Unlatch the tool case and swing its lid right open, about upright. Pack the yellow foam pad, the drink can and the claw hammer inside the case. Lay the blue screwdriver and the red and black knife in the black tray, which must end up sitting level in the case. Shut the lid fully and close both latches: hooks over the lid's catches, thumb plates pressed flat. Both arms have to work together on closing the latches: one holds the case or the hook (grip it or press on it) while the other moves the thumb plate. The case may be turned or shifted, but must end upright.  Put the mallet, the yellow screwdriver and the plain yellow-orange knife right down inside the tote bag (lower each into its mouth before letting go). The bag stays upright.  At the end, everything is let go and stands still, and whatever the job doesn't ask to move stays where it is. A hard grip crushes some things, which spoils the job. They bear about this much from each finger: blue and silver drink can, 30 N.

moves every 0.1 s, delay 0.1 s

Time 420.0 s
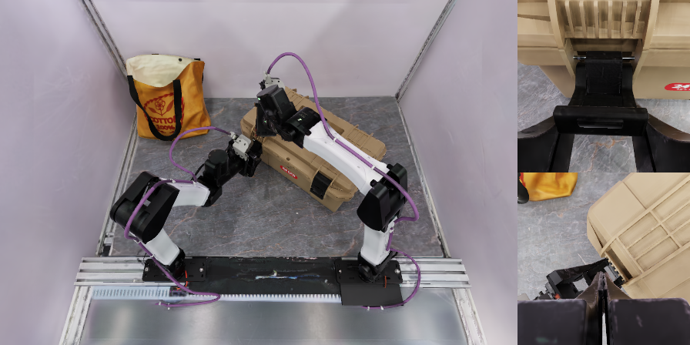C561 R495678392463560571593529523000 L493711386563523574576500435050

L493472486
L495469489501502497500
L498467492501502497500
L501466496501502496500
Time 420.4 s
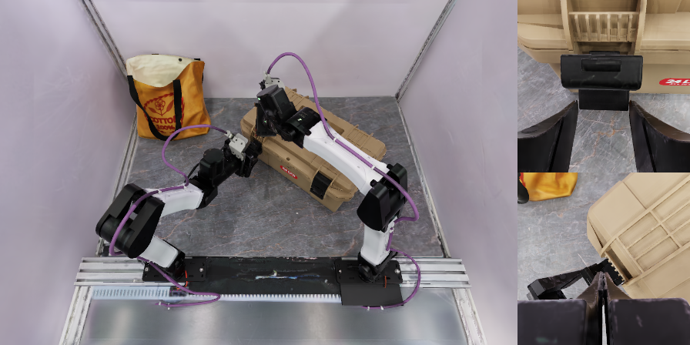C561 R495678392463560571593529523000 L490706383563524574576501435051

L504465500501502496500
L505470501501502495500
L505471501503502494500
L505472501504502494500
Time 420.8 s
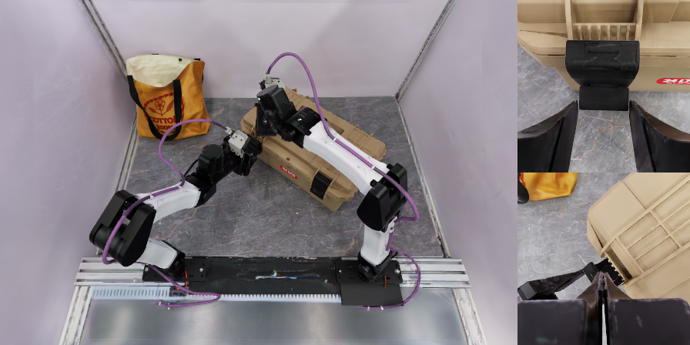C561 R495678392463560571593529523000 L490703383562528573576501435051

L505472501505502493500
L505472501505502493500
L505472501505502493500
L505473501505502493500
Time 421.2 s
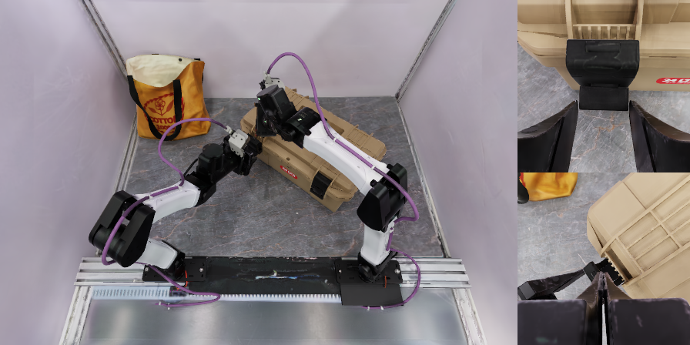C561 R495678392463560571593529523000 L489703383562528573576501435051

L506476502505502494500
L506483502504502495500
L505490502503501497500
L505495501502501498500
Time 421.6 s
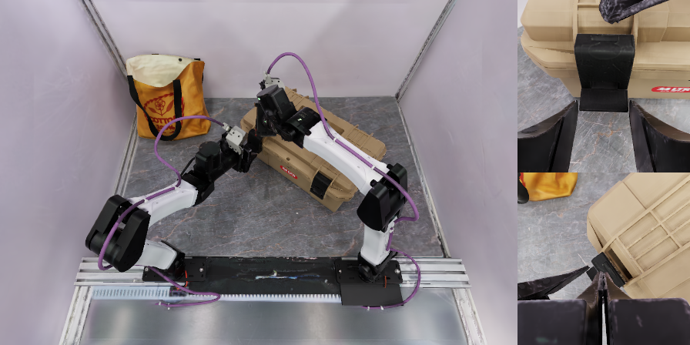C561 R495678392463560571593529523000 L490698383563524574576499435051

L505495501502501498500
L504495501
L503496502
L503496502
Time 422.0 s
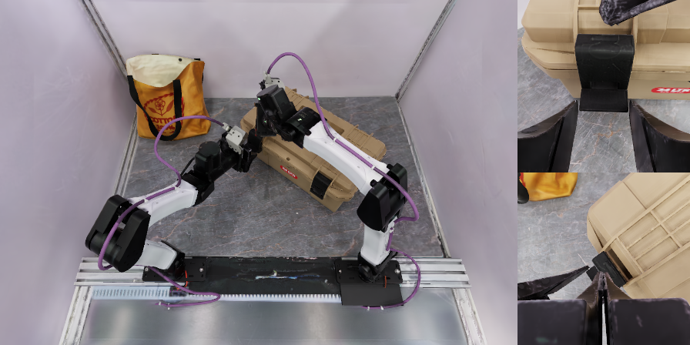C561 R495678392463560571593529523000 L490697383563524574576499435051

L502498501
hold
L501505499
L500505499
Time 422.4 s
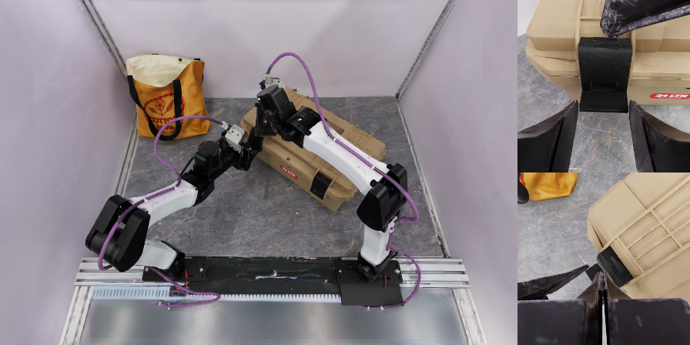C561 R495678392463560571593529523000 L490695384564521574576499435050

L500505499
L500505500
L500505500
L500505499
R496507498 L500505499
R493513497 L500505499
R493514497 L500504499
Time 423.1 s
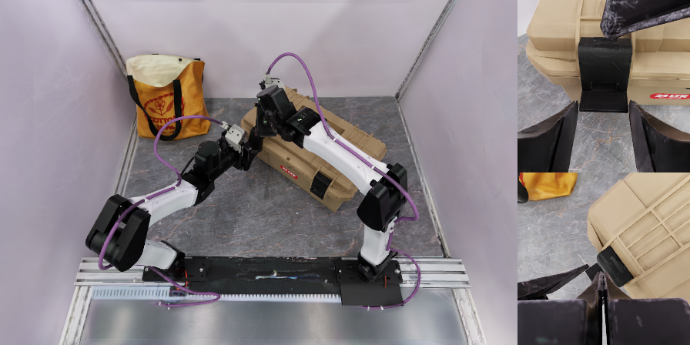C561 R495679392463561570593529523000 L490695384564520574576499435050

R493509499 L500504499
R493503501 L500504499
R494504502502501502500 L500504499
R496505502 L500504499
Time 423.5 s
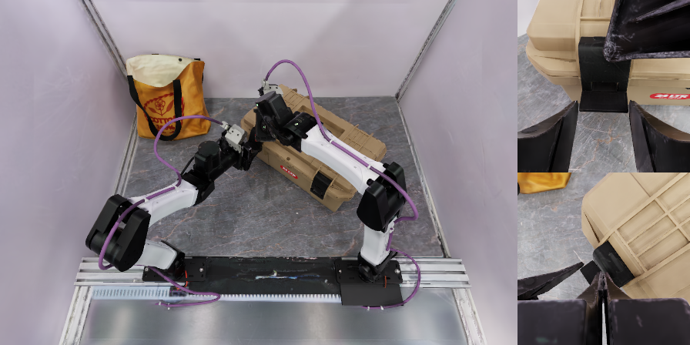C561 R495684392464562569593528523000 L490695384564520574576499435050

R496502502 L500504499
R496502502502501502500 L500504499
R498504502 L500504499
R498504502 L500504499
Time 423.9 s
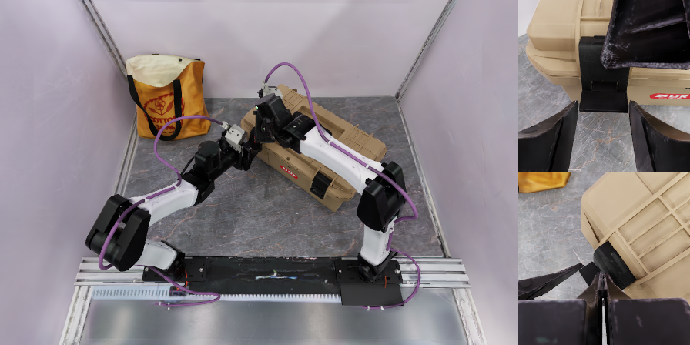C561 R494686392463562569593529524000 L490695384564520574576499435050

R499505502 L500504499
R500503503503502501500 L500504499
R501503504503502501500 L500504499
R502500505503502501500 L499504499
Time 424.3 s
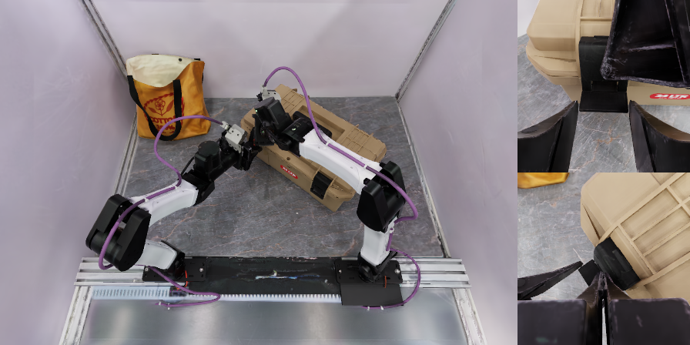C561 R493689391462563568592529524000 L491695384564520574576499435050

R503496506503503501500 L500504499
R502494505503502501500 L500504499
R502494505503502501500 L499504499
R502493505503502501500 L500504499
R502493505503503501500 L499503499
R502494505503502500500 L499504499
R502494505503502501500 L499504499
R502494505503502501500 L500503499
R502494505503502500500 L500503499
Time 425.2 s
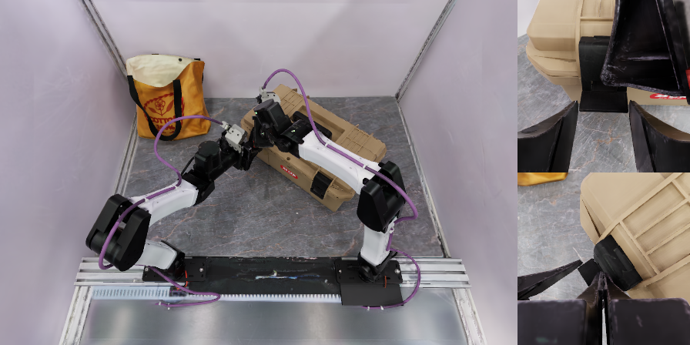C561 R493690390462563568592530525000 L491695384564520574576499435050

R501494505503502500500 L499503499
R501494505503502500500 L499503499
R501494504502502500500 L500503499
R501494504 L500503499
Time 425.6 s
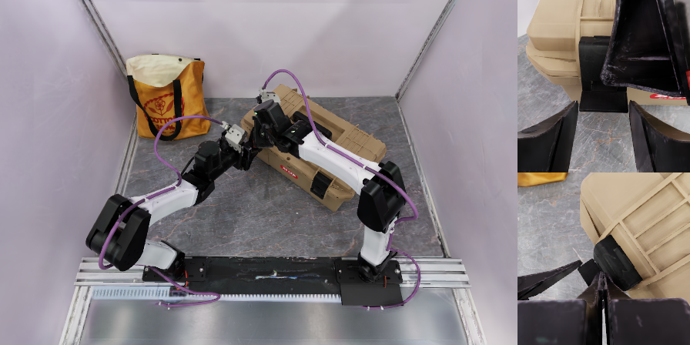C561 R493690390462562568592529525000 L491695384564520574576499435050

R501494504 L499503499
R503498506 L498504502499501501500
R504502507 L497505504499502501500
R504503508 L497507503
R504505507 L496509501500502500500
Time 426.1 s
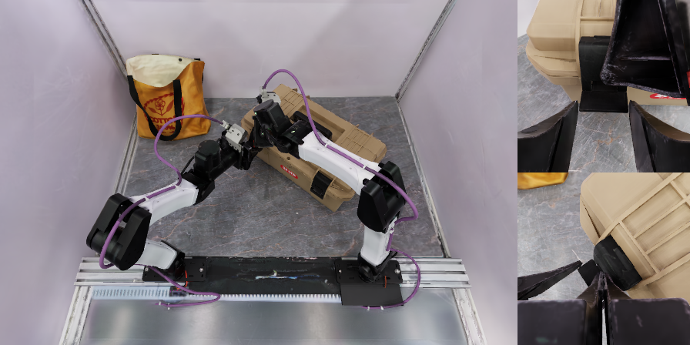C561 R493689391463561570593529524000 L491695385564520574575499434050

R505510503 L495513499
R507515500496499498500 L495516498501501499500
R508518498495498497500 L494519497
R508521496495498497500 L494522496501500499500
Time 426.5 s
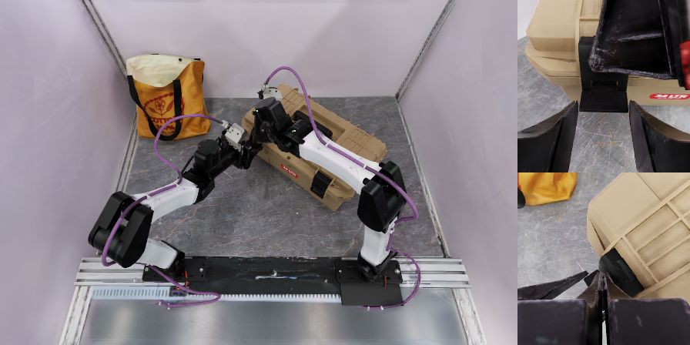C561 R493686395462556574592531523000 L491695385566518573574499433050

R509522495494498496500 L493525496
R509523495494497496500 L493527496499499500500
R509523494493497495500 L493529496
R509523494493497495500 L493531495497499502500
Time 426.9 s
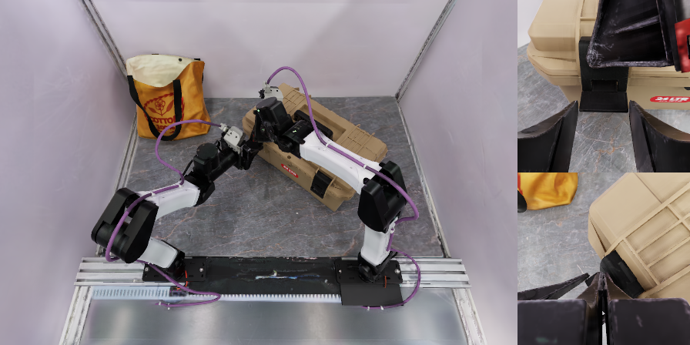C561 R493686396462554575592532523000 L491696386567512573574500433050

R508524493492497495500 L493533495496499502500
R508524492492497495500 L493534495495499503500
R507525491492496495500 L492534494494499504500
R506524491492496495500 L492533494493499505500
